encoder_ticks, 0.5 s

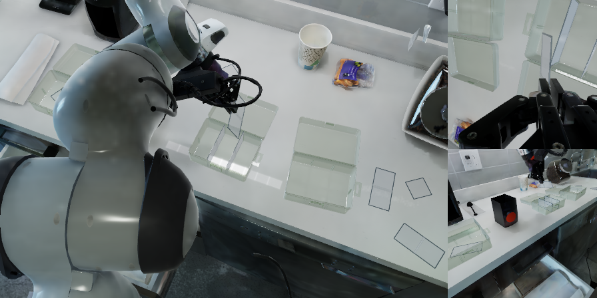R joints -1 6 0 -120 -33 114 21, 521 -121 149, -13 -50 -85, 5 86 -51, 5. Camera -1 -151 962, 45 4 -89, 9 -100 0
2041,2112,2048,685,1668,3341,2284,5

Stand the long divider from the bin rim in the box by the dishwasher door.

1717,2074,2032,659,1941,3431,2175,0
